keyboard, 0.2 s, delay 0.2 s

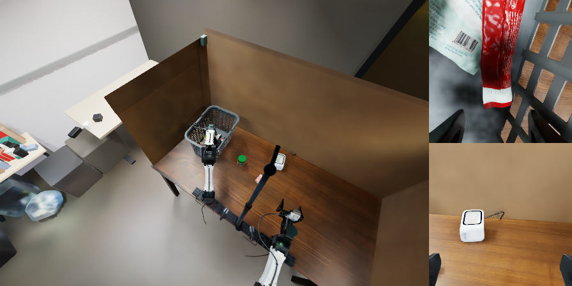R 483 1071 263, 43 -1 90, 90 2 -43, 104. L 29 1189 762, 35 94 -4, 90 -34 -28, 51. Camera 1274, 0 82 57, 100 0 0

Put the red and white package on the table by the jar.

L> d1 f9 e1 x1
